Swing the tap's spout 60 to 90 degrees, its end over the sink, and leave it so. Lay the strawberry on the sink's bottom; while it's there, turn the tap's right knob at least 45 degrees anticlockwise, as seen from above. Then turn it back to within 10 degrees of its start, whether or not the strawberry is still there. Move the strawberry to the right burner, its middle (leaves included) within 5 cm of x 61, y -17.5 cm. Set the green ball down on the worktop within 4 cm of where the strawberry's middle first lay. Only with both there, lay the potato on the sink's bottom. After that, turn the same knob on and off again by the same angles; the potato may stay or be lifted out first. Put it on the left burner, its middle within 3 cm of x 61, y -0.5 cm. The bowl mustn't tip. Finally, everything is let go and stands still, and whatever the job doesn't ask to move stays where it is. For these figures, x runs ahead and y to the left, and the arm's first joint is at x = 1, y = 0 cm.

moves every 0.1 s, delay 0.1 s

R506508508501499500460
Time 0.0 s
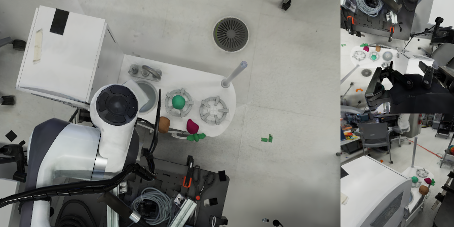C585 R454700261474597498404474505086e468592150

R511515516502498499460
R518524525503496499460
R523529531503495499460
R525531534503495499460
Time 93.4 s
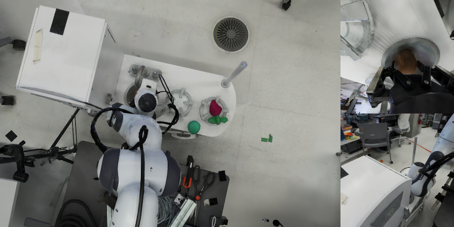C585 R465842297485597520414498448076e479687225

R530434500500487496470
R537441508501481493474
R539449512501478492484
R534461517501477492494
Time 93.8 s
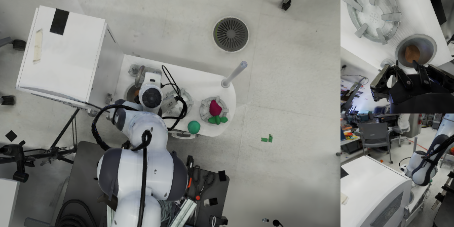C585 R476823303490597523422506437045e483672226

R527470522501476492500
R516481516500481494500
R508490524500482495500
R503496531501482494500
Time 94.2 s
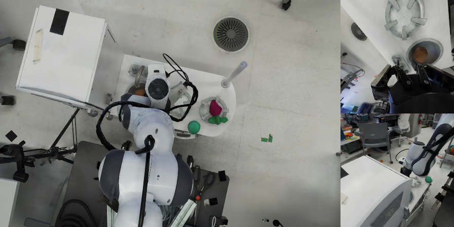C585 R483816310493597523436514424045e485667225

R500506534501483494500
R498517535501485495500
R498519525501489497500
R499526518501492498500
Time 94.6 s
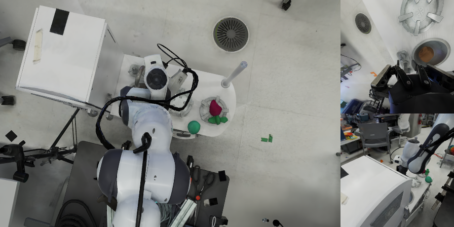C585 R483815318495597524447518417045e484670226

R500528513500495499500
R501525510500496499500
R501522509500497499500
R500520508500497499500
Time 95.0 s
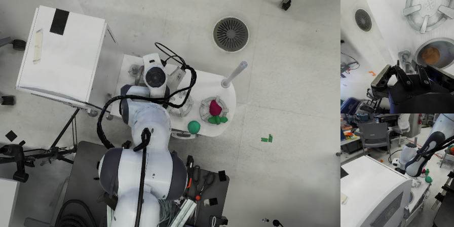C585 R482821321495597525450519415045e482678226

R500517507
R500516507
R501513506
R501512505
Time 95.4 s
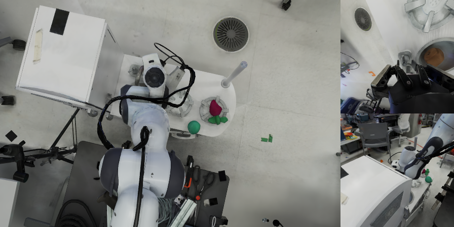C585 R481825322495597525451520415045e481683226

R501513504
R501513504
R501511503
R501508503
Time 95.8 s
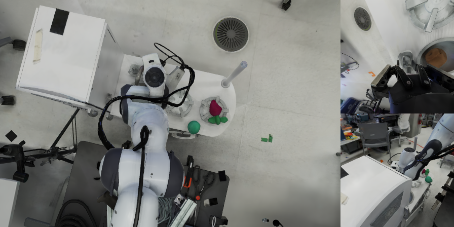C585 R481828323496597525451520415045e481686225

R501506502
R501505501
R501504501498498500460
R501504501498498500460
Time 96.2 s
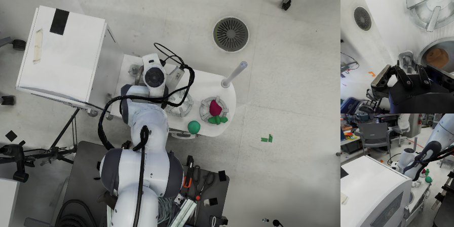C585 R481828323496597525451520415044e481687225

R501503501499498501460
R501502501500499501468
R503501503501500501473
R503501503501500501473
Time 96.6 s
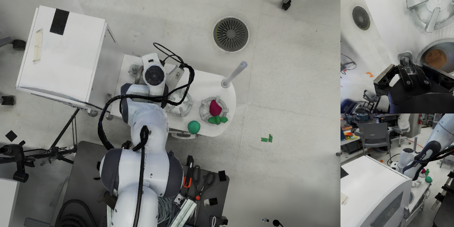C585 R481829322495597523453518414027e481688225

R503501503501501501473
R503501503
R503501503
R503501503
R503501503
R503501503
R503501503
R503501503
R503501503
R503501503
R503501503
R503501503
R503501503
R502501503501497501490
R502501503501493501490
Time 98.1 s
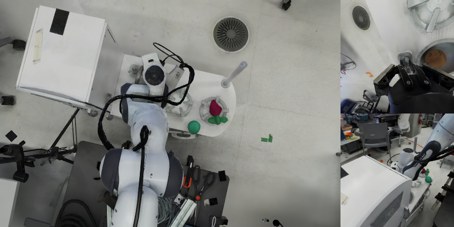C585 R481829322495597523454518413027e481688225

R502501503501487501490
R502501503501482502490
R502501502501478502490
R502501502501477502490
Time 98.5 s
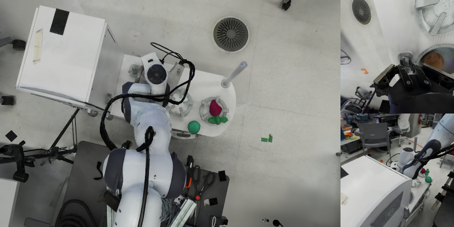C585 R481829322492597521469518406027e484689224

R502501502501476502490
R502501502501476502490
R502501502501475502490
R502501501501475502490
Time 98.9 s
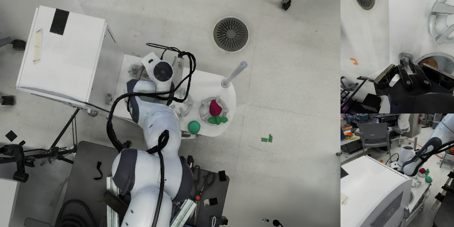C585 R481829322486597518495517402027e488691223

R501501501501476502490
R501501501501476502490
R501501501501476501490
R501501500501475501490
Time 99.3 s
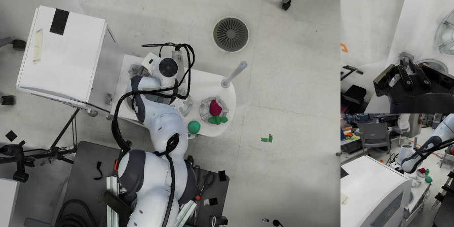C585 R481829322481597514517517403026e491694222

R501501500501477501490
R501501500500478502490e496512498
R501501500500483502490e495510499
R501501500500487502490
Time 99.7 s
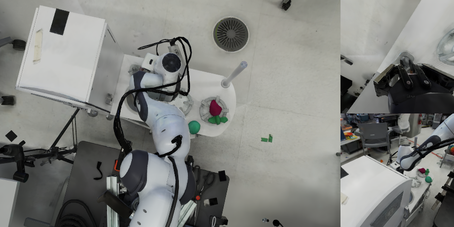C585 R481829322478597509540517410026e491697221

R501501500500493501490
R501501500500497501490
hold
hold
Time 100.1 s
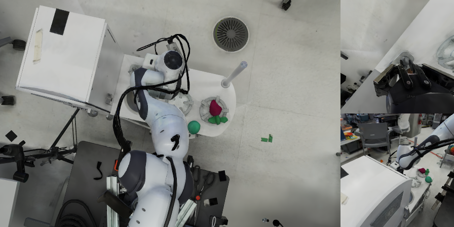C585 R481829322477597507548517414026e490698221

hold
hold
hold
hold
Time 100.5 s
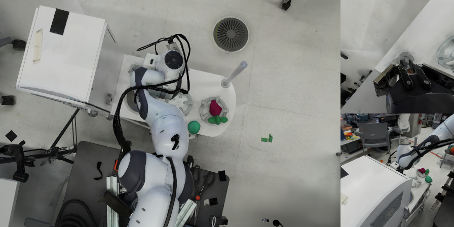C585 R481829322477597507548517414026e490698220

R501501500501504500490
R501501500501509500490
R501501501501516500490
R501501501501523500490
R501501501502527499490
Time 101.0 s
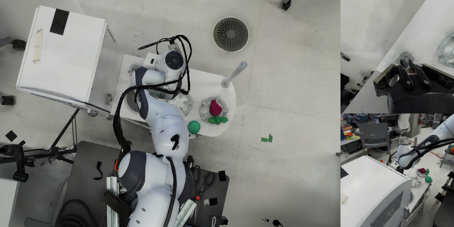C585 R481829322476597507541517410026e490698221

R501501501503529498490
R501501501503530497490
R501501502503530497490e488481508
R501501502503530497490
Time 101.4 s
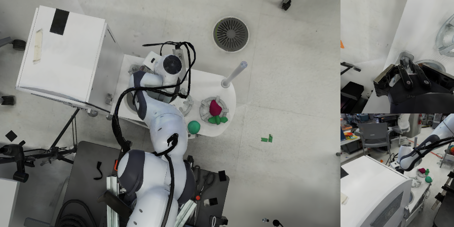C585 R481829322479597513512516402026e489694222

R501501502503530497490
R501501502504530497490
R501501502504531497490
R501501502504531497490
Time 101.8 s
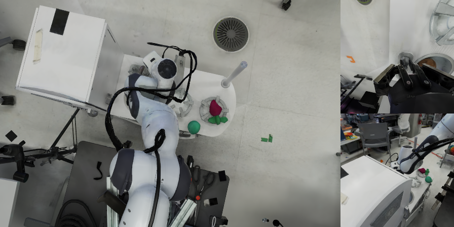C585 R481829322485597517484515402026e485690224

R501501503504530497490
R501501503504528497490
R501501503504526497490
R501501503504521498490
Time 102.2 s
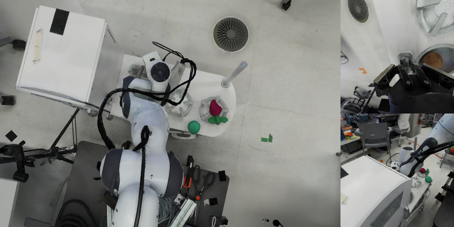C585 R481829322491598520459515410026e480688225

R501501503504517498490
R501501503505512498520
R501501503505508499520
R501501503505505499520
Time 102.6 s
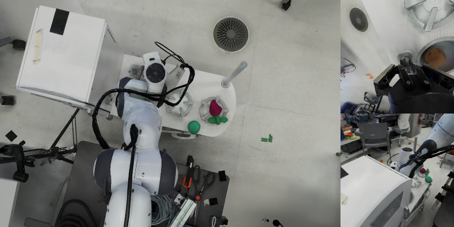C585 R481829323495598521449516415030e477688226

R500502499503504499511
R500500499501504500500
R499498499501503500500
R498498499
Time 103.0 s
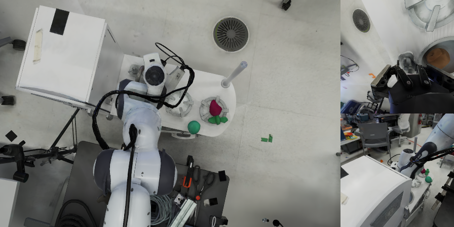C585 R482830323496597524448519417046e476689226

R499498498
R499499497
R500500496
R500499497
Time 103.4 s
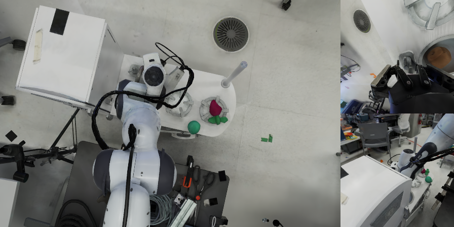C585 R481830324496597525446519418046e476689226

R500498498
R500498499
R500497499
R500497499
R500497499
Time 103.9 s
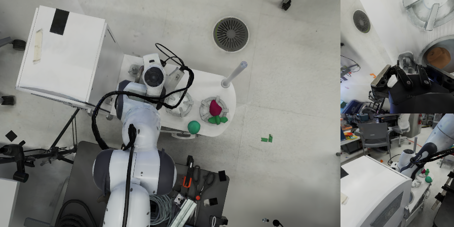C585 R481830323497597525446519418046e476689226

hold
hold
hold
hold
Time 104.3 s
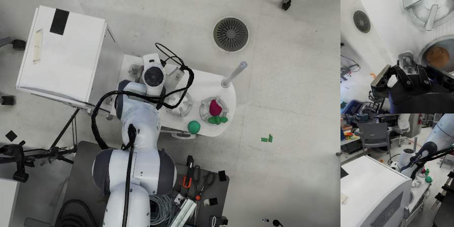C585 R481829323496597525446519418046e476688226

hold
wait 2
R500489498
R501477495
R503463482499505503538
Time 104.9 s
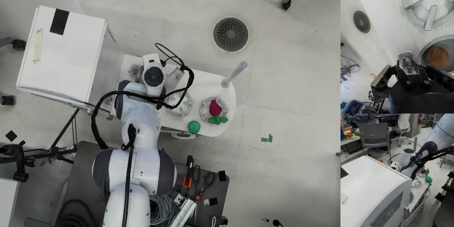C585 R481828323497597525446519418046e476684226

R505452470497509505538
R506459456494514509534
R503468447493518512524
R494485445493520514515
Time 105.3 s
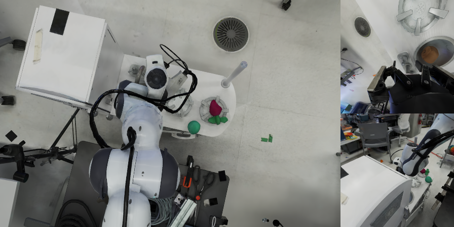C585 R484818317495597523438515423073e478673227

R486498446493520514505
R485502462495514510500
R479508471497512508500
R474512477498511508500
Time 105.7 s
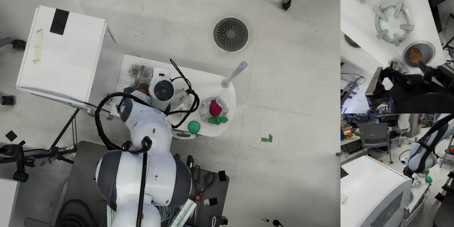C585 R483818301488598517424502435084e484664225

R470516481498511508500
R472518485498510507500
R478519490499509506500
R482519497500507505500
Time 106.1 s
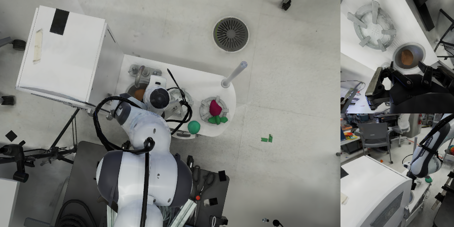C585 R474822292483598514418494443084e485665225

R486519503501506504500
R488517507502505503500
R490516510502504502500
R491515512502504502500
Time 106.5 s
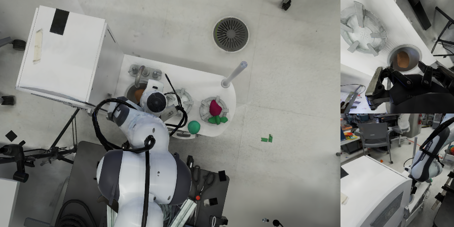C585 R471825289481597513416491446084e484667225

R492515514503503502500
R492515515503503502500
R492516516503502501500
R493514516502502501500
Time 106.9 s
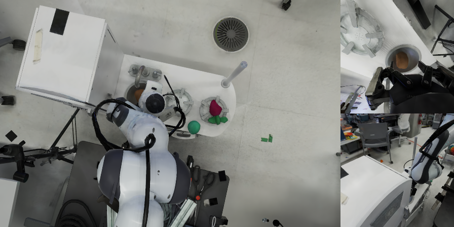C585 R469828289481597513416491447084e484669226

R495512516502502501500
R496510515502502501500
R497509513502502501500
R498508512
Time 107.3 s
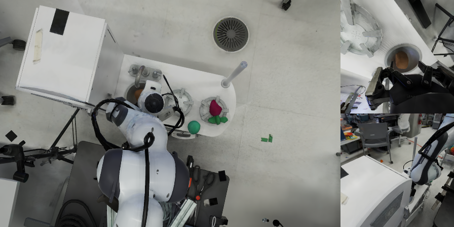C585 R468829290481597514416491447084e483670226

R498508512
R498507512
R498505510
R498503507
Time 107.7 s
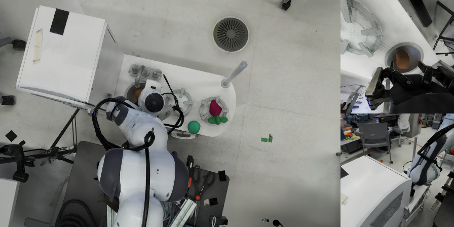C585 R468830292480597515415491448084e483673226

R499500504
R500499501
R500498499
R500498498
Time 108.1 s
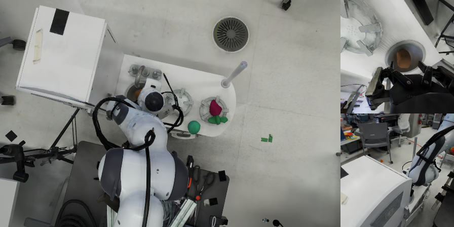C585 R468831293480597516415491449084e483674226

R500498498
R500498498
R500498498
R500498498
R500498498
R500498498
R500498498
R500498498
R500498498
R500498498
R500498499
R501498499
hold
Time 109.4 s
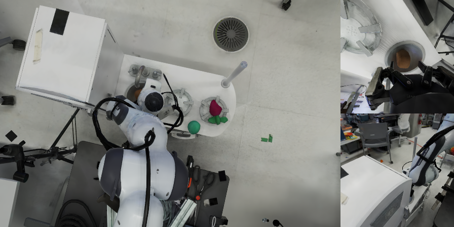C585 R467831293480597516415491448084e483674226

hold
hold
hold
hold
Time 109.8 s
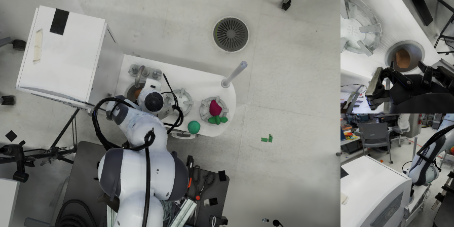C585 R467831293480597516415491448084e483674226

hold
R499506503503497500500
R498512506505494500500
R496522509508492499500
R494529511509492500500
R494533513509493500500
R495533514507495500500
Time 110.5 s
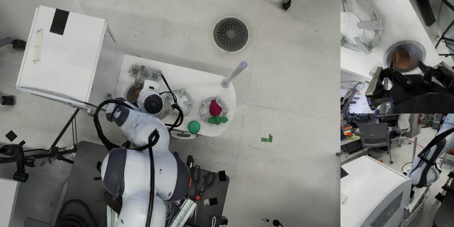C585 R466833293479596518418493443084e484677226

R497529515505497500500
R497525515504498500500
R497521514504498500500
R497519512504498500500
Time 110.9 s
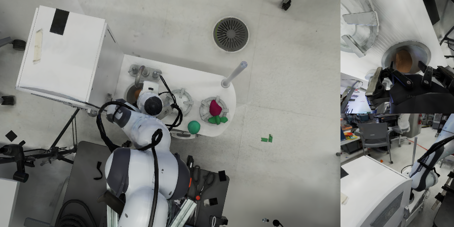C585 R465839294479596520419495441084e485684225

R496519511503498500500
R497519510503498499500
R497519509502498499500
R497517508
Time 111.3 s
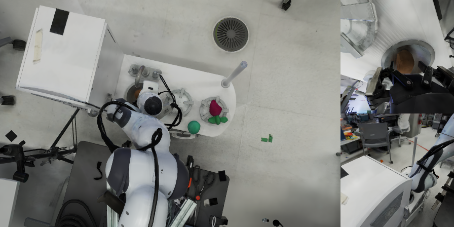C585 R465842296479595522419495441084e484687225

R498514507
R499512505
R500511504
R500511504
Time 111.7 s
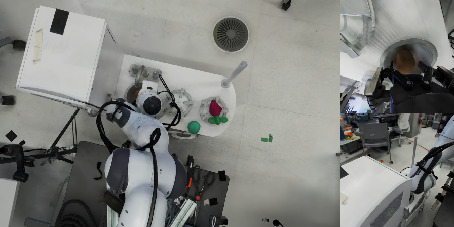C585 R464843297479595522419496441084e483689224

R500510504
R500509503
R501507502
R501504502
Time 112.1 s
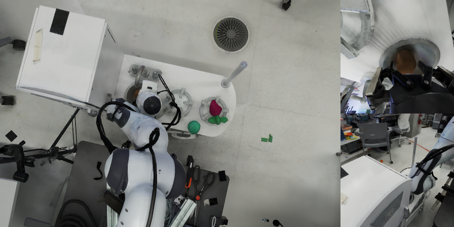C585 R464845297479595522420496440084e483691224

R501501501
hold
hold
hold
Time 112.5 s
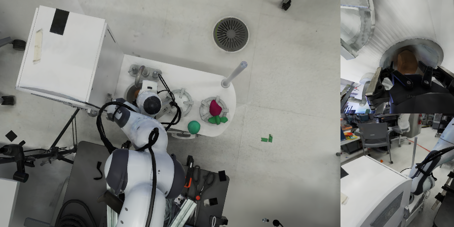C585 R464846298479595523420497439084e482693224

hold
hold
hold
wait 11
R501499500500500500460
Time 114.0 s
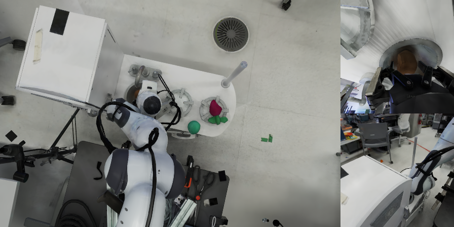C585 R464846298479595523421497439084e483692224

R501500500500500500460
R501501500500500500460
R500501500500500500460
R500501500500500501460
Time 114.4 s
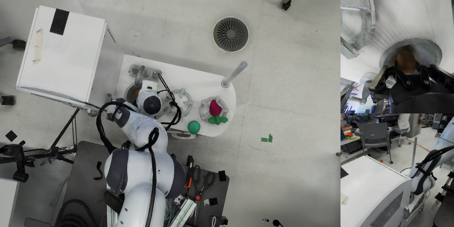C585 R464845298479595522421497439055e483692224

R500501500500500501460
R500501500500500501460
R500501500500500500460
hold
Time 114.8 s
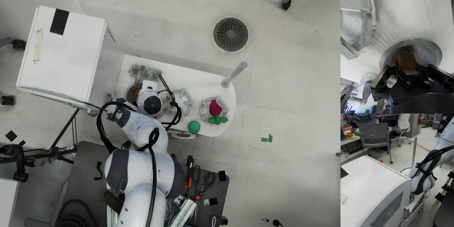C585 R464845297479595522421497439051e483691224

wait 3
R499491501
R499482501
R499471501
R499463501
R500461499
R500463498
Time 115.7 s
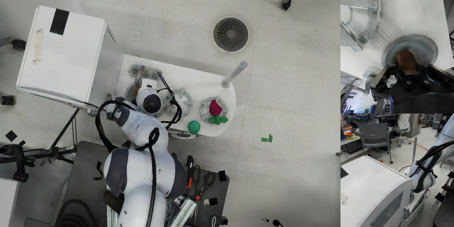C585 R464839299479595522422497438051e483685225

R500469496
R500475496
R499483496500503501490
R499489497501504501490
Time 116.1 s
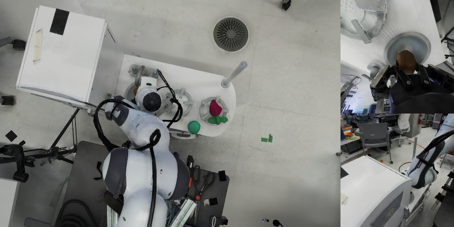C585 R464832298478595522422497437051e485679225

R499493499501504501490
R500495500501504500490
R500495502501503500490
R500494503501503500490
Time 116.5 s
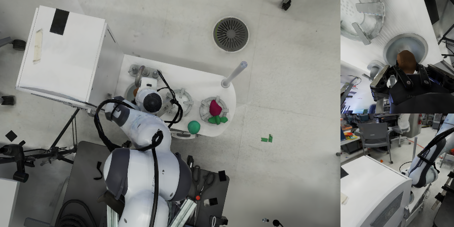C585 R464831297478595521422496438051e485677225

R499495503
R499496502
R500498501
hold
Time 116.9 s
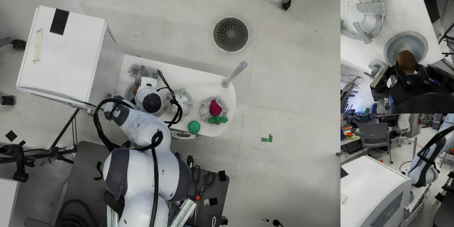C585 R464830298478595522421496439051e485676225

hold
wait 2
R508493494
R516484489
R532474482
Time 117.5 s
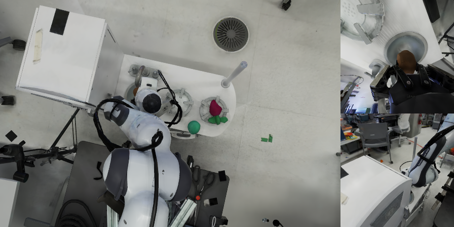C585 R464829297479595523420496440051e486675225

R545466477
R550467478
R550471481
R544477484500496501490
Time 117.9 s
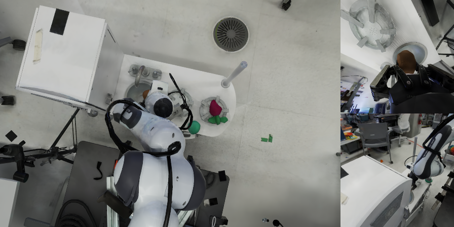C585 R478822293480595523418497442051e494667223

R540485489500496501490
R538490494500496501490
R537493498500496501490
R537499500499495501490
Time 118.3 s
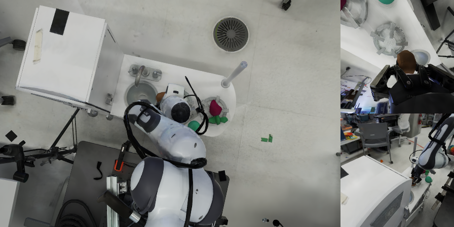C585 R493817290481595524418498443051e504662218

R534504502499495501490
R531507505500495501490
R523508506500496501490
R516514506500496501490
